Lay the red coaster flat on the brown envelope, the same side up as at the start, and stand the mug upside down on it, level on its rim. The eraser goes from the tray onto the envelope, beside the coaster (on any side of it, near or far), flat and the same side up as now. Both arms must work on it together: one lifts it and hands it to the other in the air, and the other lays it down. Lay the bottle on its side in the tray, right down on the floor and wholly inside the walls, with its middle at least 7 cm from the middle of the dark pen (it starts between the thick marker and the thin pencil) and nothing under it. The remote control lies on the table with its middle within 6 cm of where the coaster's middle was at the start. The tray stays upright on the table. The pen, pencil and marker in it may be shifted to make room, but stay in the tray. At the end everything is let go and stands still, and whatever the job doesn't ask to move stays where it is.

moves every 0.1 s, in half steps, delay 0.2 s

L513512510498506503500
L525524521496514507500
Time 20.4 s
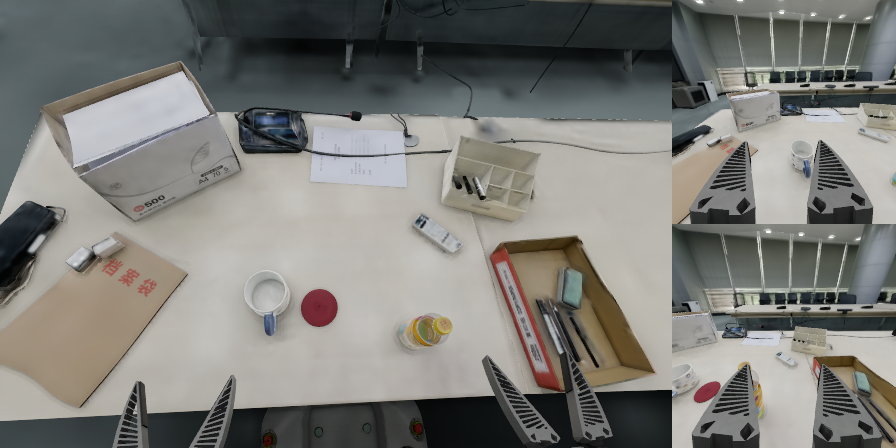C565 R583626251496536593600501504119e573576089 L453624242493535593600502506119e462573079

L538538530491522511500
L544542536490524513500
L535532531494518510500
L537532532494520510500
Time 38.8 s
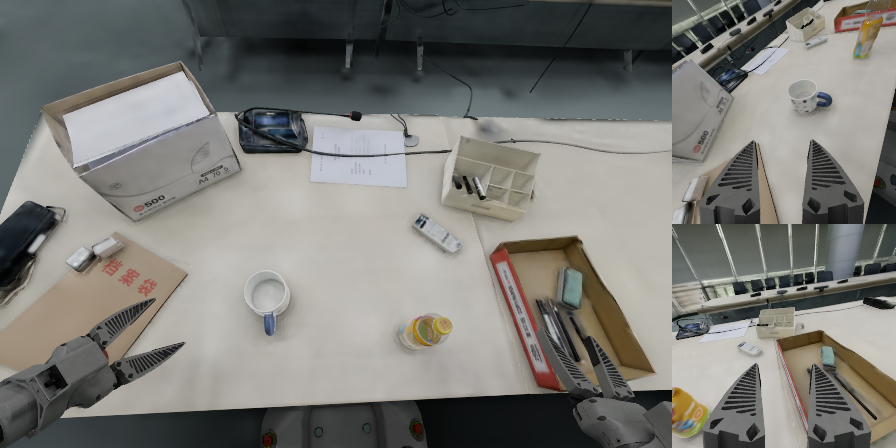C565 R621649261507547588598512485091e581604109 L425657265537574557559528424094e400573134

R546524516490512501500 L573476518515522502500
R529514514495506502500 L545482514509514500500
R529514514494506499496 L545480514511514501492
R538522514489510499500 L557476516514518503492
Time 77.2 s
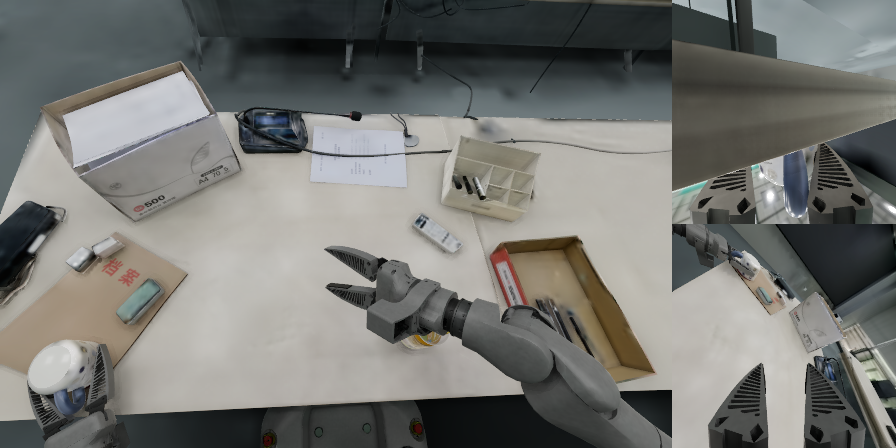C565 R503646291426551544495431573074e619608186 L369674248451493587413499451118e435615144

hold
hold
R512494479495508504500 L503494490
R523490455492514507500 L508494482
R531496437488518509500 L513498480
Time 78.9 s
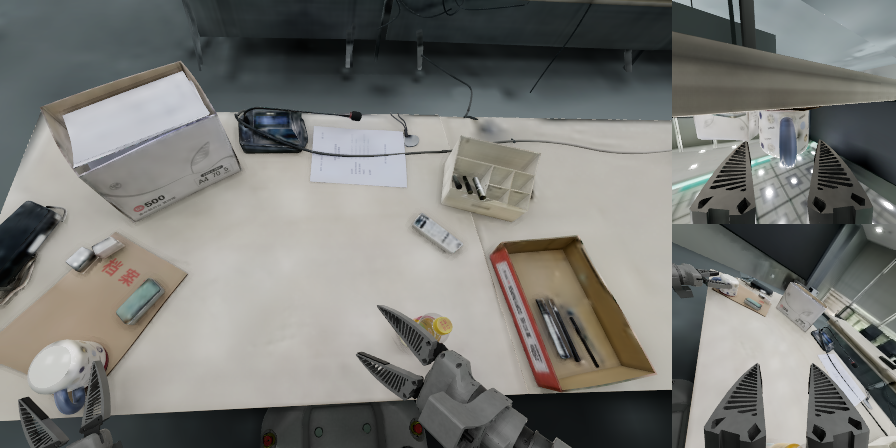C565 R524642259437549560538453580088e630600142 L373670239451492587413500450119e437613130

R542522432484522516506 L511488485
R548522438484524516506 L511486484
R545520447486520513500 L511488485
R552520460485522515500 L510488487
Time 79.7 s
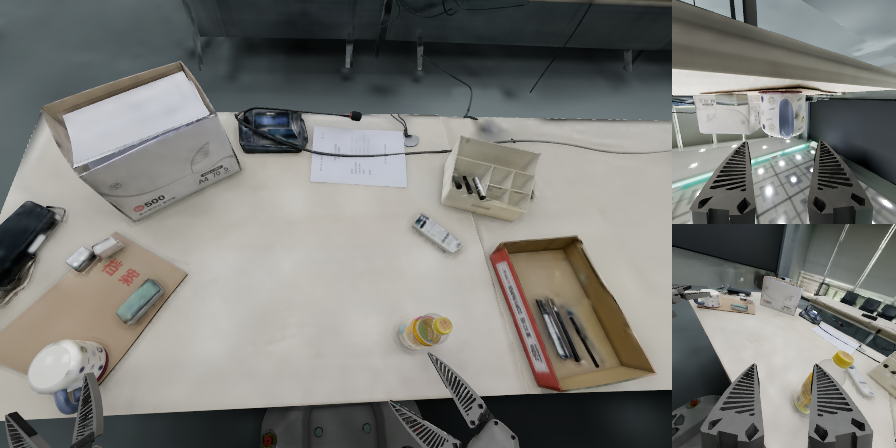C565 R543649240446549568568478570096e622583107 L375663234451492587413500450119e438608118

R568522506489522515500 L506488497
R556520506489518512500 L505490498
R549518511491514511500 L505490498
R542518512492512510500 L505492498
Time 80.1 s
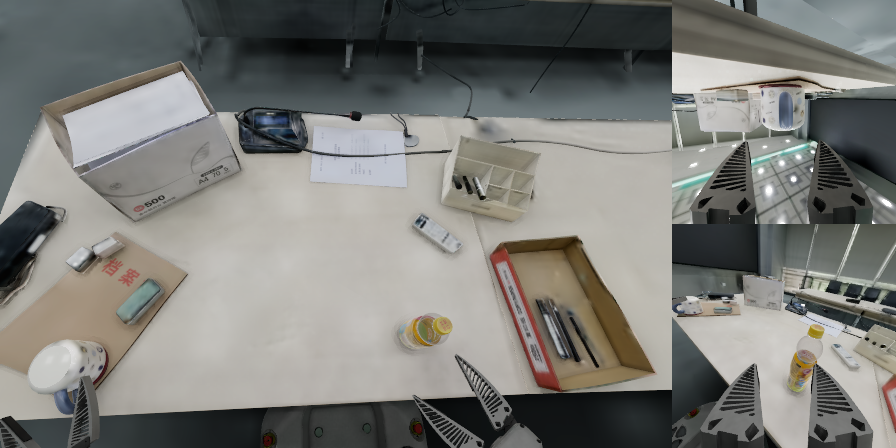C565 R555652242451549573579488561096e618581102 L376660233451493587413500450119e438606115

R533510514496510507500 L505494498
R526508510497508505500 L504496497
R513506505
R508506507496502503500 L504498500
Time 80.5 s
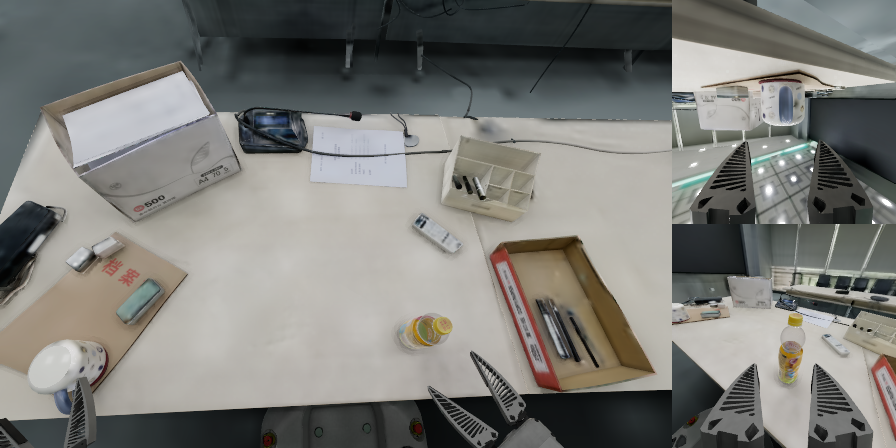C565 R563654245455549574584495554096e615582101 L376658233451493587413500450119e438605113

R507508508 L504496500
R509508509499502502500 L504496500
R507508508499504502500 L503496499
R505506507 L504496500
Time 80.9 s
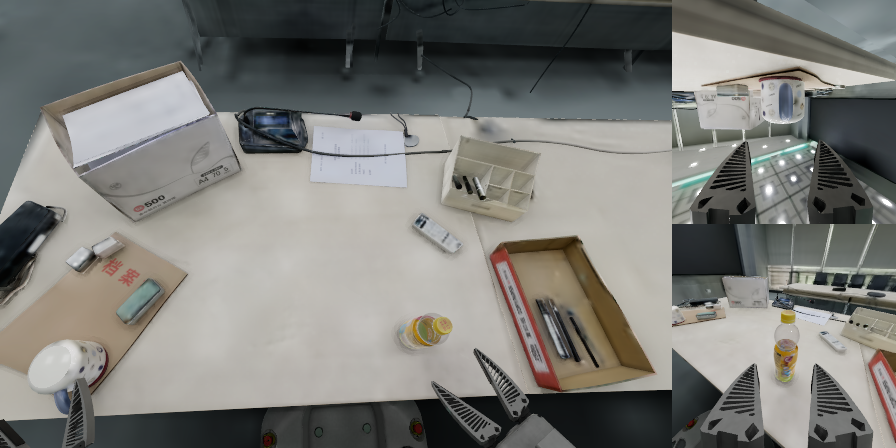C565 R566656246456550575585497552096e615584102 L376657232451493587413500450119e438604112

R507506508498502503500 L504496500
R507508508498504503500 L504498500
R506506506 L504500500
R502506501
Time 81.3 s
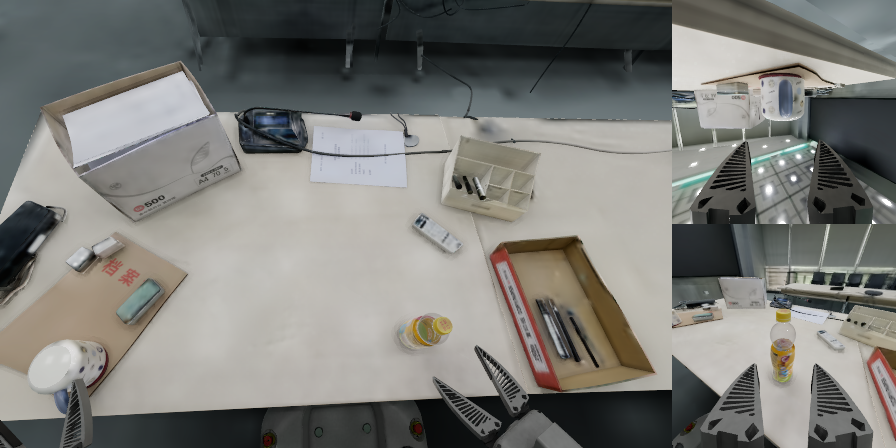C565 R567657248457549576586499550096e614586103 L376655232451493587413500450119e437603111

R502504501
hold
hold
hold
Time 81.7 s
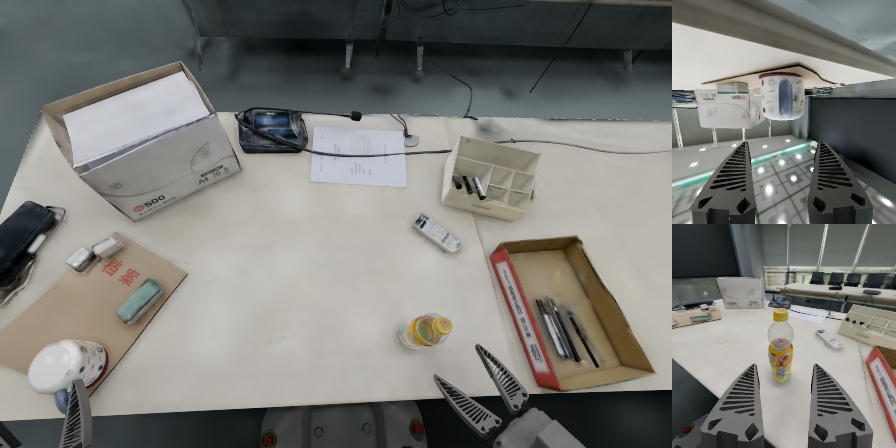C565 R567657249457549576587499550096e614586103 L377655232451493587413500451119e437603110

hold
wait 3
R486510508
R472518517
R471526539
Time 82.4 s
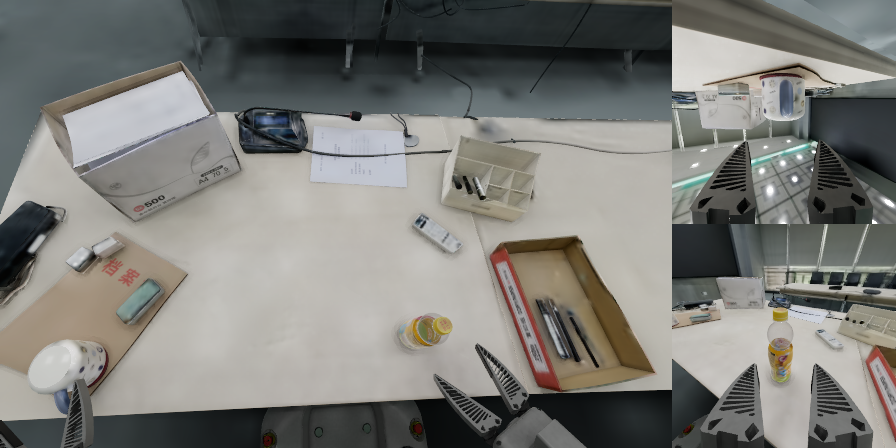C565 R566658248457549575587500550096e614587104 L377656232451493587413499451119e437603110

R475528553
R482522552
R488516546
R490516538
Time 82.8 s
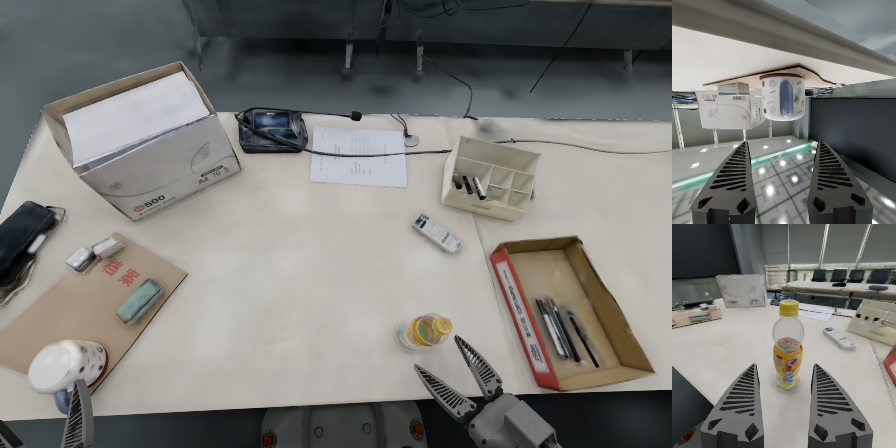C565 R559664255456550575586501550096e613595110 L377656232451493587413499451119e437603110

R495514534
R498510529
R499508522
R499506518
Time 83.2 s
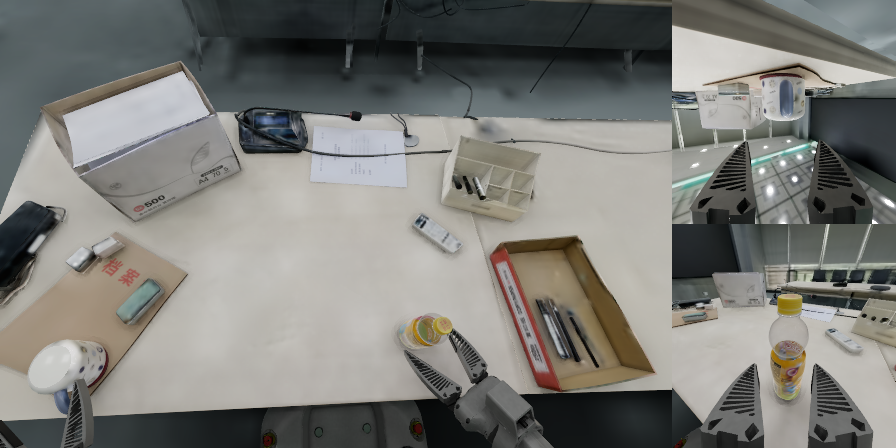C565 R556667260456549575586501550096e612601116 L377656232451493587413499451119e437603110

R502506517
R503506515
R502506513
R502506513
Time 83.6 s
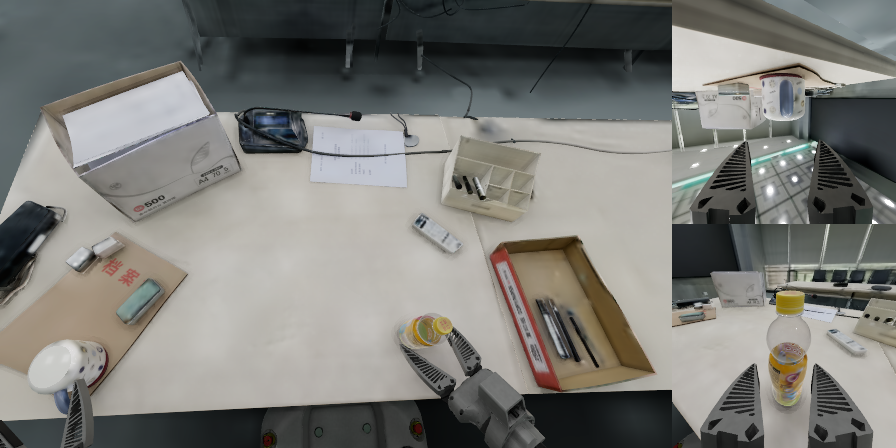C565 R555668263456549575586501551096e611603118 L377656232451493587413499451119e437603110

R502506513
R506502510501502498460
R508500507501502498460
R506500506501502498468
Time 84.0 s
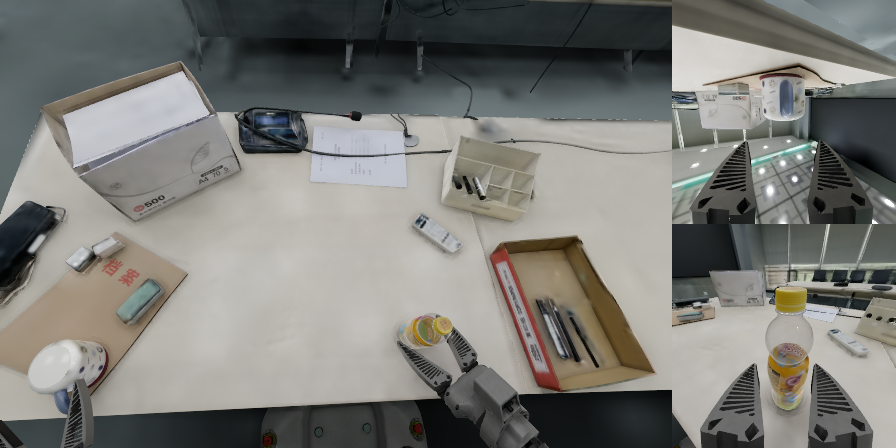C565 R554669264456549575586501551087e611604120 L377656232451493587413499451119e437603110

R506500506501502498476
R507500504501502498477
R505500503501500498477
R503500502
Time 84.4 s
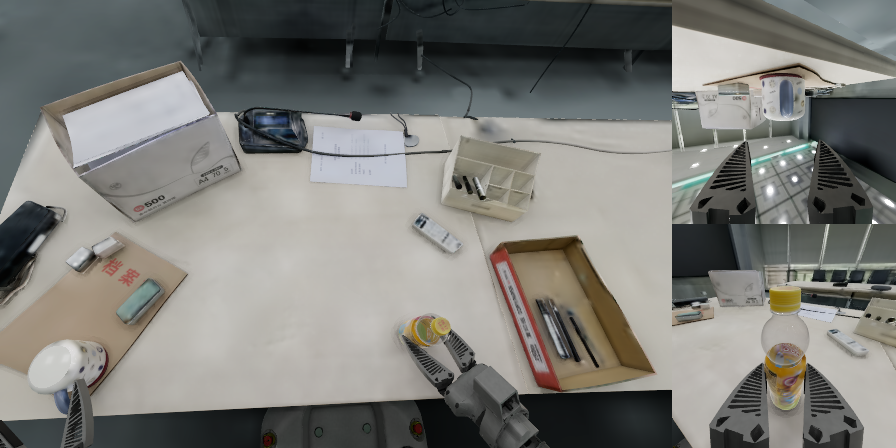C565 R554669265456549575586500550069e610604120 L377656232451493587413499451119e437603110

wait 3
R508476498498504503490
R515452494496506507490
R521440479492512518490
R531440469488518525490
R535450462487520532490
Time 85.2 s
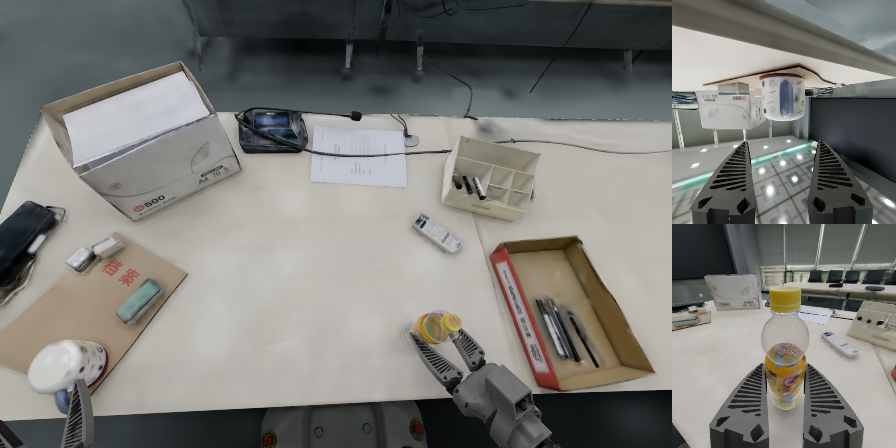C565 R558663265458549577588503547069e610603118 L377656232451493587413499451119e437603110

R534456459486520533490
R535464458488520534490
R533464461488520534490
R537466463489520535490
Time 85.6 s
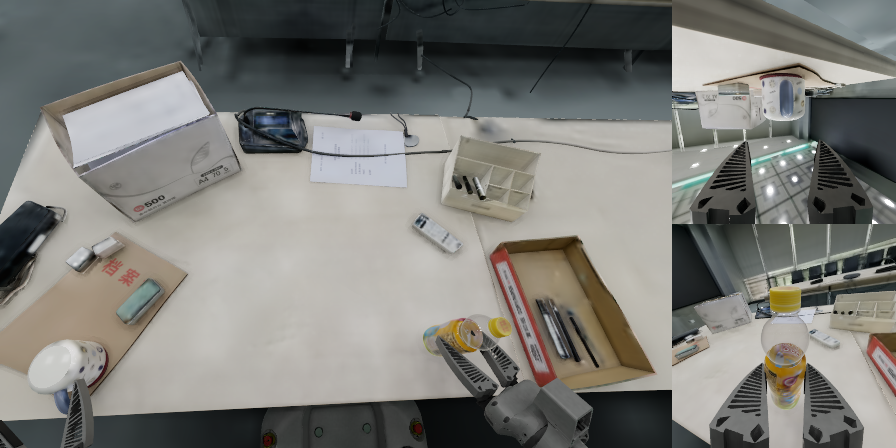C565 R568653261461547579592524531069e605599110 L377656232451493587413499451119e437603110

R536466465490520534490
R536470465490520534490
R536470465492520535490
R538470469492520535490
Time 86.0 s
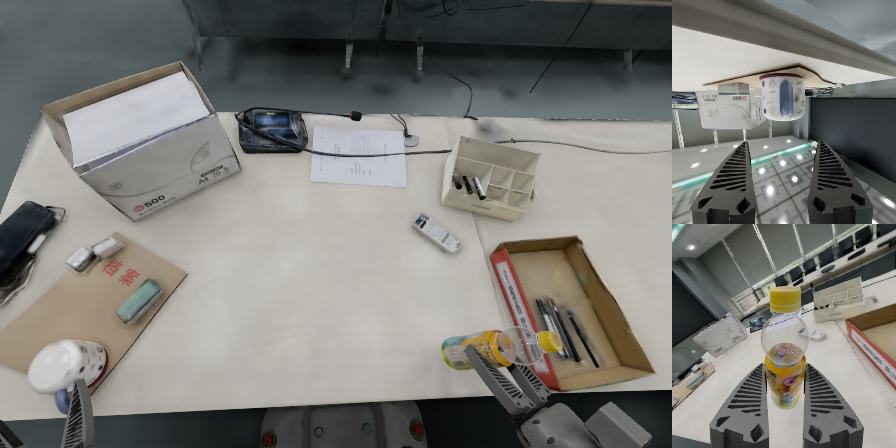C565 R578646255464544582588546514069e598595103 L377656232451493587413499451119e437603110

R541472472492520535490
R541476475490522534490
R547478478489522533490
R551482483490522531490
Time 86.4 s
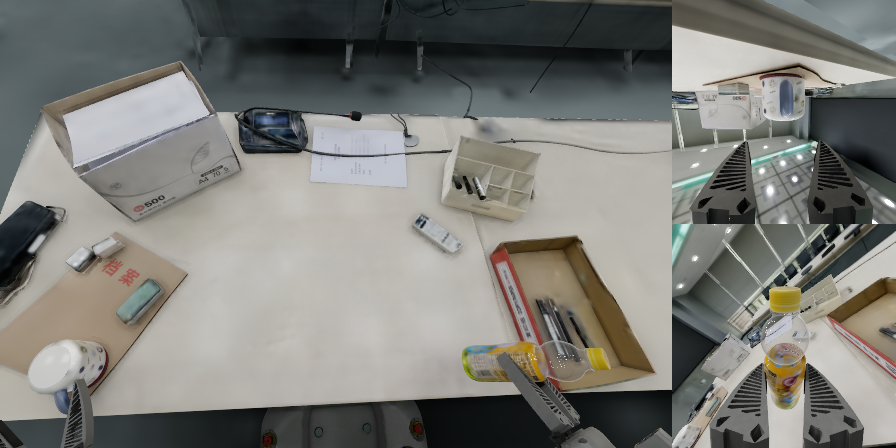C565 R587640250467540585575566498069e592592099 L377656232451493587413499451119e437603110

R551484487490522531490
R551486492487524532490
R553488495485522531490
R553488504486520529490
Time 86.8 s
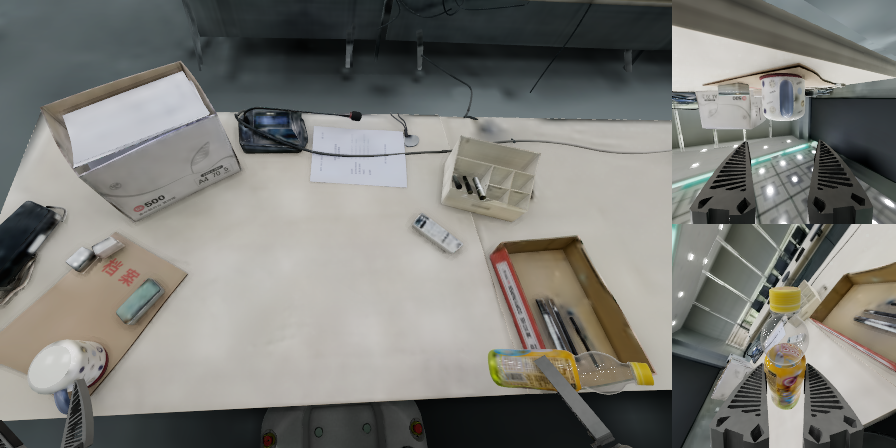C565 R599637247473540587557580481069e591592098 L377656232451493587413499451119e437603110

R553490511486520529490
R557492520484520528490
R562494528484518528490
R561498539483516527490
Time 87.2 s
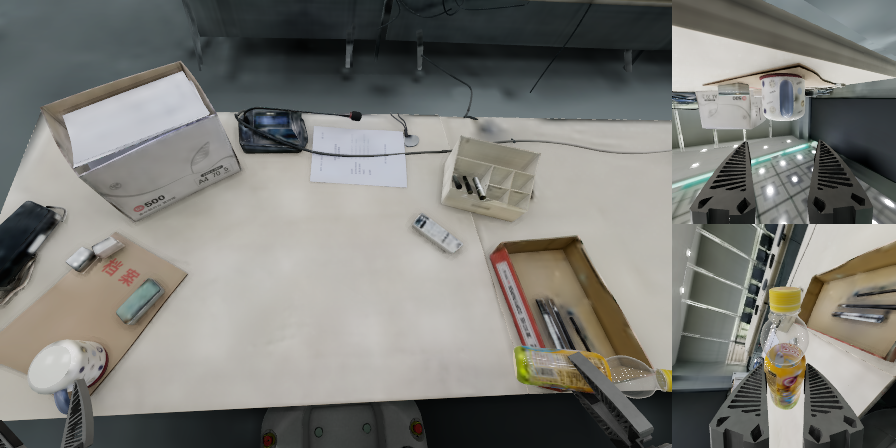C565 R611636248478546586532587462069e599592101 L377656232451493587413499451119e437603110

R561502543480516528490
R537498532489508516490
R536502534491510516490
R547504542486516524490
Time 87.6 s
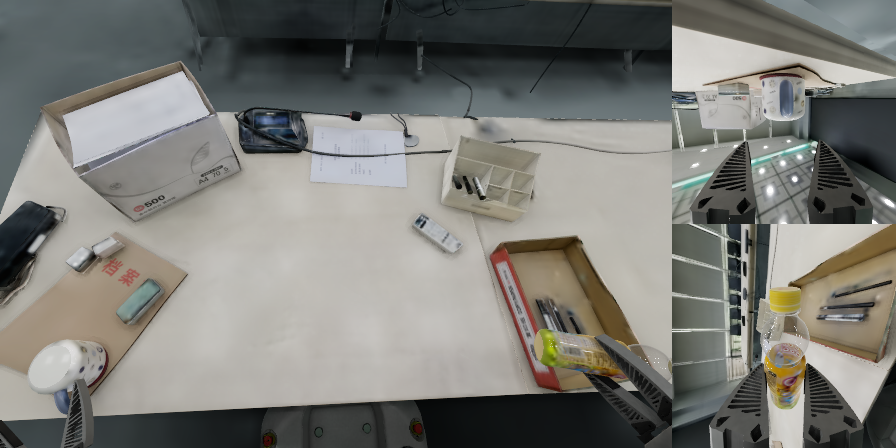C565 R622637254478553582512585449069e611592107 L377656232451493587413499451119e437603110

R534502533491512516490
R533502535491514516490
R543508542489522524490
R549512552488526525490
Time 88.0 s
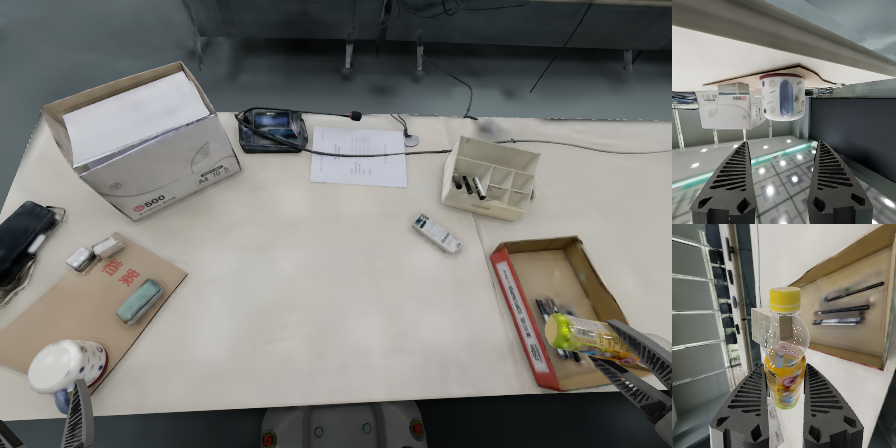C565 R630639260478557580496581441069e619594114 L377656232451493587413499451119e437603110

R546514553488528525490
R541514553489530524490
R540514552490532522490e501536556
R537512553491532520490e497538558
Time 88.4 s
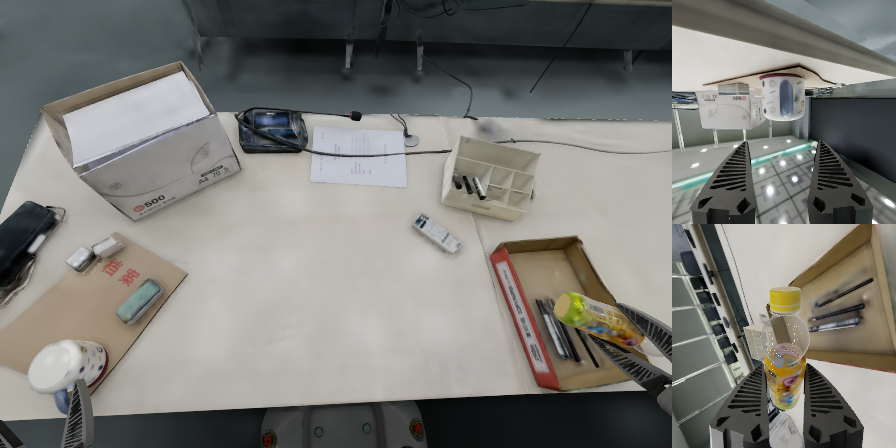C565 R639643268483561578473573437069e622597122 L377656232451493587413499451119e437603110

R534510553491534520490
R533512552489534519490
R529512551489532519490
R528512552489532516490
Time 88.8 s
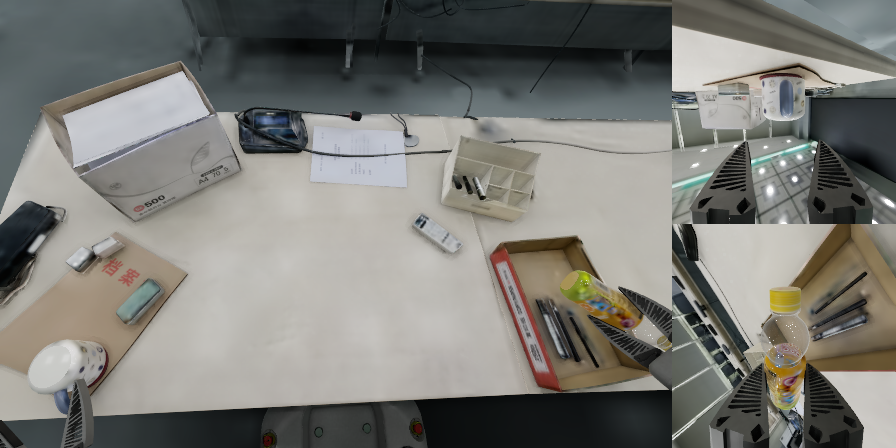C565 R647648276493566575450562440069e622603133 L377656232451493587413499451119e437603110

R529516551487534516490
R531516552487534516490e505518594
R534518551487532516490e503514602
R530516549489528516490
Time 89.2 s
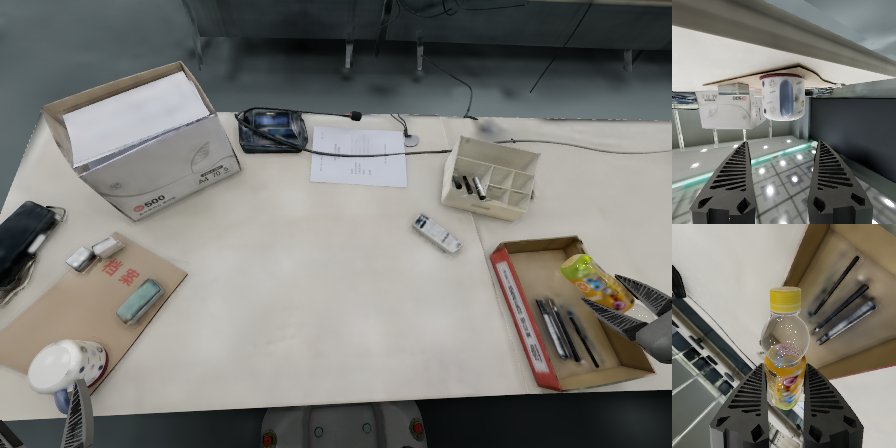C565 R653654285501573568430549448069e624607147 L377656232451493587413499451119e437603110

R527512542490524513490
R522512535492520510490
R512504523496512507490
R507504516498506503490
